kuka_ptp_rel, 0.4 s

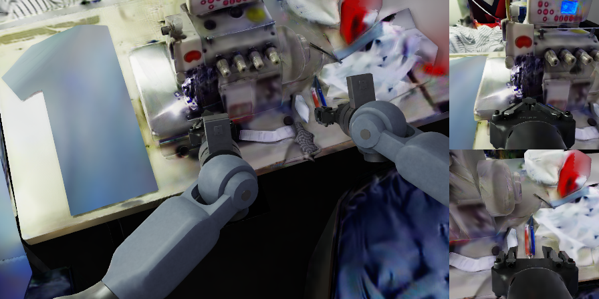R joints 4 36 -45 81 107 -32 41, 680 -364 58, 61 -9 -79, -15 -99 -1, 50. L joints -6 -80 45 -76 -94 22 -60, 717 -86 136, 81 -13 -58, -15 -99 0, 0. Camera 133 79 1150, 43 -15 -89, -33 -94 0

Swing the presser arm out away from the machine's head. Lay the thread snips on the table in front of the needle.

R: PTP_REL {A1 2.11, A2 3.42, A3 -5.97, A4 -7.34, A5 -1.68, A6 2.46, A7 -6.09}
R: GRIP(42.9)
L: PTP_REL {A1 -1.51, A2 -1.74, A3 3.00, A4 6.57, A5 -0.14, A6 -1.98, A7 4.96}
